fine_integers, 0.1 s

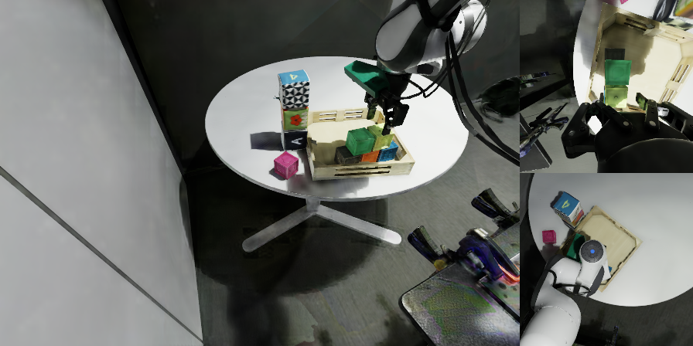R 554 21 126, 2 1 -100, 98 -19 2, 75. Camera 139 542 568, 66 -24 -71, -42 -90 -9
55421,2128,12644,24172,19987,289,7469

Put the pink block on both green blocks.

53163,7857,16645,23249,21174,18,7422
